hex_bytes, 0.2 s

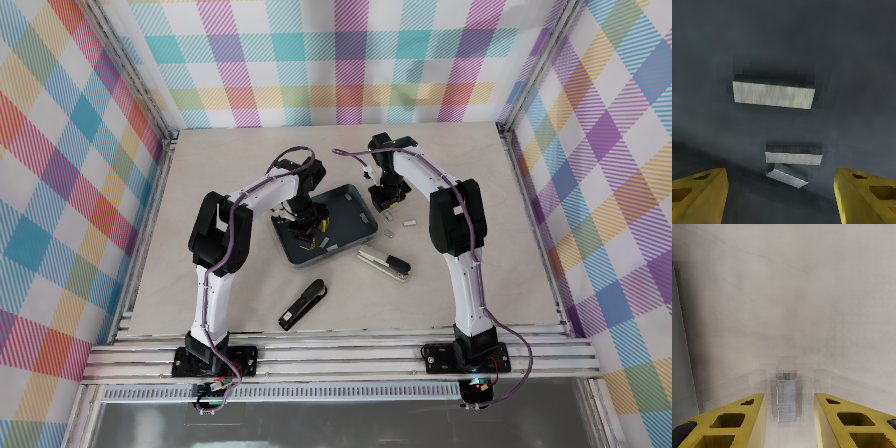R 136 917 588, 0 100 1, 87 0 50, 23. L -65 911 485, 25 95 -19, 49 5 87, 55. Camera 951, -1 87 50, 100 1 0

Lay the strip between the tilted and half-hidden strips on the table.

8077FE75F803809800C048038018417F6805802681
